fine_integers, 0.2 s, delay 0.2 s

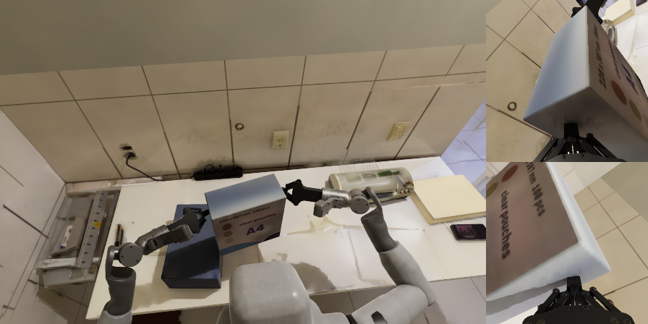R 428 -99 399, 32 95 -5, 52 -13 85, 0. L 368 158 398, 54 -82 -19, -71 -32 -63, 0. Camera -71 56 1129, 66 -4 -75, -9 -100 -3
42811,-9913,39905,-9327,-19548,-20505,0,36835,15768,39834,15147,-17141,18701,0

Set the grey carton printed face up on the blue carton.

40872,-6242,40788,-8353,-19497,-20417,0,35245,17609,39933,15063,-17145,18839,0
